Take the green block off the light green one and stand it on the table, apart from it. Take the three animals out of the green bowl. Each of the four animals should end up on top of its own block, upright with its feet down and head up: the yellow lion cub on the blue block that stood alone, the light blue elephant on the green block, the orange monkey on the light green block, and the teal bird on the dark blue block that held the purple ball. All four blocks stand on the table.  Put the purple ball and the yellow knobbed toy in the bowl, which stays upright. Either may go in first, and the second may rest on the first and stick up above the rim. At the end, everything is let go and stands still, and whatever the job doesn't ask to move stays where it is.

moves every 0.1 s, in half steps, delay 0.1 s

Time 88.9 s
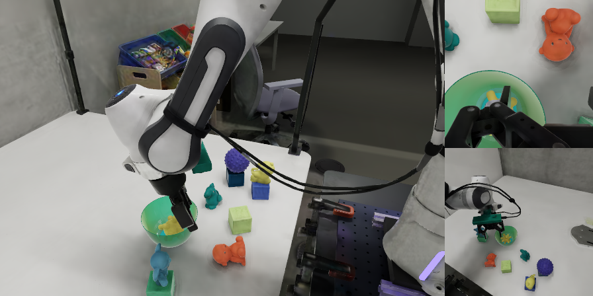C532 R486632382537593509523501403084e541484361

R567512483514512475500
R551522492512508481500
R542528498511506485500
R536528503509504487500
R530522503509504490500
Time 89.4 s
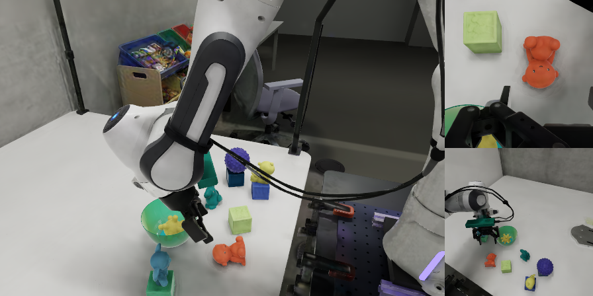C532 R494637378547588511518502402084e539486358

R523516505508504491500
R517512505508504491500
R514510505510502492500
R516512504508502491500
R516510504507502493500
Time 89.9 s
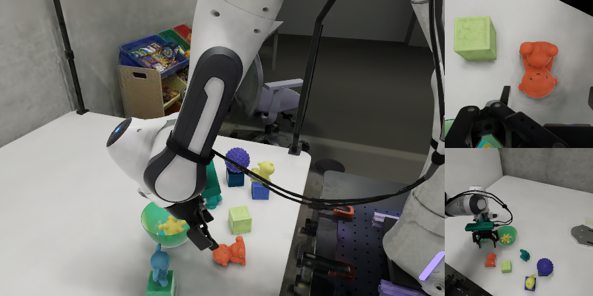C532 R497640377549586511517503401084e537489358

R512506505507502493500
R510500507507502495500
R506496508507502495500
R506494508507502495500
R506494508507500495500
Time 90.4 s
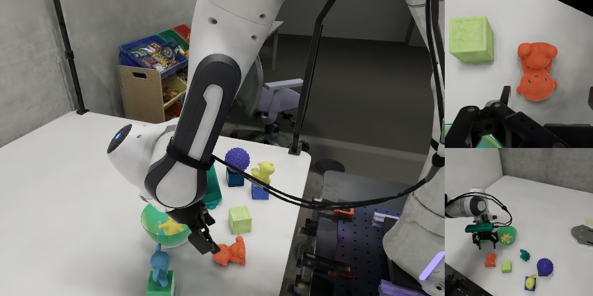C532 R497642377550586511516503401084e536490357

R507494507507500495500
R507494507506500497500
R504496504
R503498503
hold
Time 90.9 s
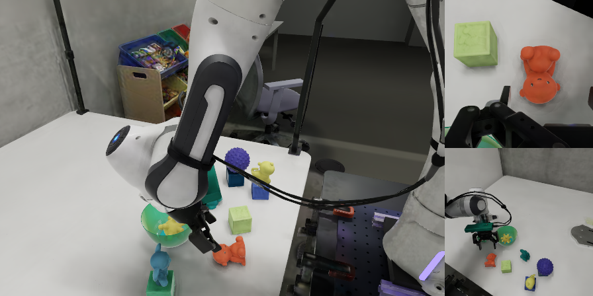C532 R498641378552585514516506402084e535490357

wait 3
R516524504499502499500
R531548507
R537560510497504500500
R540568510
R536564508
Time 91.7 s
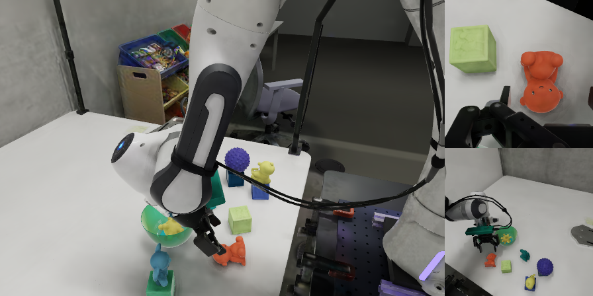C532 R502646379553583514516506401084e534492358

R530554506
R519536503
R516528504
R513524504
R513524504
